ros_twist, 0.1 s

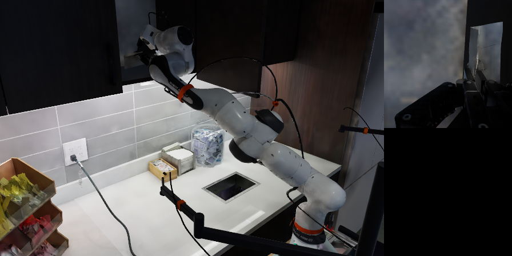R 713 352 742, 96 4 -27, -27 -3 -96, 9. Camera -513 1012 926, 73 -58 -36, -62 -79 0

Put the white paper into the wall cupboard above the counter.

twist: {linear: {x: 0.011, y: 0.000, z: -0.029}, angular: {x: 0.02, y: -0.02, z: 0.03}}
gripper: {position: 0.000}
